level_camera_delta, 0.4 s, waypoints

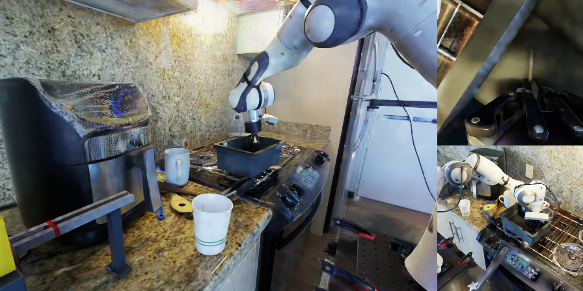R 184 289 933, 18 98 -2, -6 0 -100, 5. Camera 319, 1 25 97, 100 -3 0

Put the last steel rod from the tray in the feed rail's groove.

R484443484500500501495
